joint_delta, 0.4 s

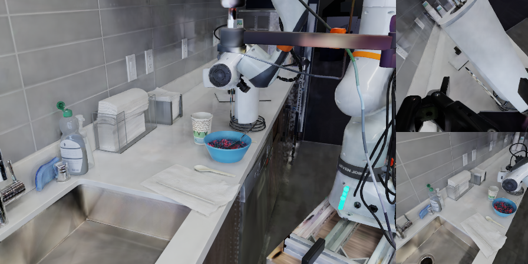R joints -8 0 13 -143 -101 114 1, 542 -160 261, 46 -86 -22, -76 -24 -61, 88. Camera -224 912 555, 62 -69 -37, -75 -67 -1

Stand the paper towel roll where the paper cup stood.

R474512468484387436178499
